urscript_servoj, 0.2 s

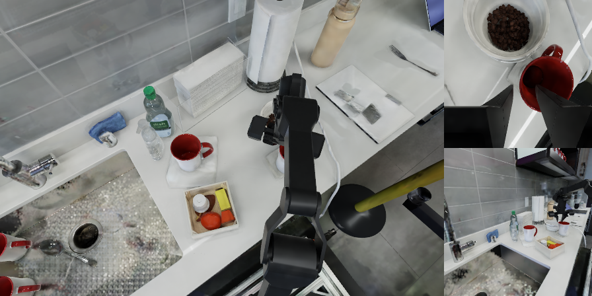R joints -41 118 106 -64 8 12, 327 -312 130, 9 -26 -96, -81 -58 8, 30. Camera 149 0 750, 37 -23 -90, -52 -85 0
servoj([-0.7108, 2.0548, 1.8491, -1.1236, 0.1348, 0.2121])
rq_move(165)

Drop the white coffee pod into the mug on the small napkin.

servoj([-0.6506, 1.9425, 1.7731, -1.1711, 0.1083, 0.0742])
rq_move(145)
